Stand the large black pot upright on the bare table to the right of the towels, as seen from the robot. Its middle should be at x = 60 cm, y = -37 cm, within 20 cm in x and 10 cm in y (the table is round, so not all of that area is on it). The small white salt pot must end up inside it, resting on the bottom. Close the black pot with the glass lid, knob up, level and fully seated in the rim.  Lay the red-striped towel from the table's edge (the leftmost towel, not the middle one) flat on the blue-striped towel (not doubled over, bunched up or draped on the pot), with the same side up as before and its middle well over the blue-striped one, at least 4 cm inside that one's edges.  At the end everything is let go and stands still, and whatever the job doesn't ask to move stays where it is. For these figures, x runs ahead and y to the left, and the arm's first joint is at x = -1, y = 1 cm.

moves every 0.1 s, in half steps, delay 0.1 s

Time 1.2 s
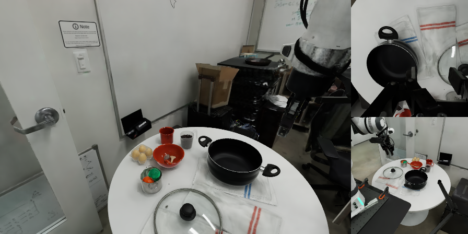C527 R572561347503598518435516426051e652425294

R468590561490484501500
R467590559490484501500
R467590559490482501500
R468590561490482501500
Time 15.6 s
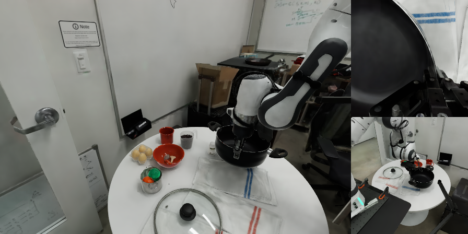C527 R567622393500600501451501413004e627470347

R536470556498492498496
R530476561498492498496
R534480572498492498496
R526482563498494500496
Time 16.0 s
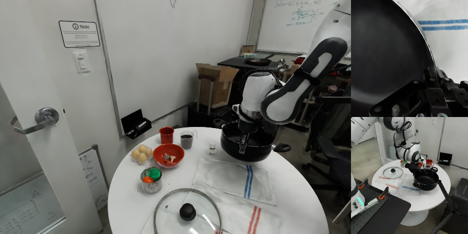C527 R575622402501600501451501413004e632471351

R529484569498494500496
R532486573498494500496
R535488580498492500496
R525484569498492500496
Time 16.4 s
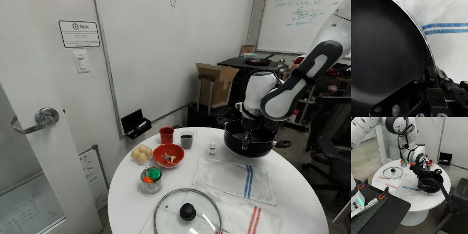C527 R581623411501600501451501413004e636474354

R520506562498494500496
R513522551498494500496
R508532543496494501496
R505532540498494500496
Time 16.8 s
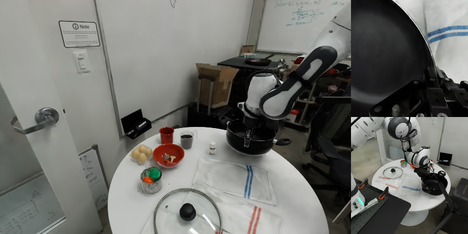C527 R587628419501600501451501413004e638479357

R500526532498494500496
R495518527500494500496
R493508523500494500496
R493502521500492500496
